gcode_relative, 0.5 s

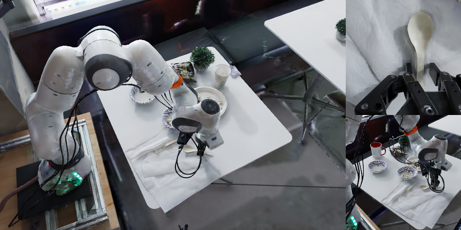R 545 -114 16, 0 0 -100, 59 81 0, 36. Camera 219 -604 1115, 21 54 -82, 93 -36 0

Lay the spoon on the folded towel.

G91 G1 X0.3 Y-0.1 Z-0.3 A0.0 B0.0 C0.0 S36.2
